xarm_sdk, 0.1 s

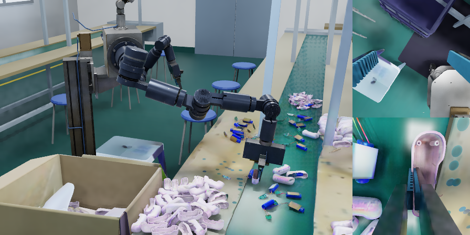R 559 -623 34, -9 5 -100, -88 46 10, 2. L 463 435 153, 28 2 -96, 0 -100 -2, 91. Base. Camera -114 -2014 852, 21 92 -34, 97 -22 0
right.set_servo_cartesian([558.8, -622.9, 34.3, 174.3, 0.3, -117.8])
right.set_gripper_position(19)
left.set_servo_cartesian([462.8, 434.8, 152.9, -178.9, -16.0, 0.0])
left.set_gripper_position(845)
base.move(0.0, 0.0, 0.0)

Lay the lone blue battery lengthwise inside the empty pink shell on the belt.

right.set_servo_cartesian([561.3, -621.8, 35.2, 174.8, 0.4, -117.6])
right.set_gripper_position(0)
left.set_servo_cartesian([462.7, 435.1, 152.9, -178.9, -16.0, 0.0])
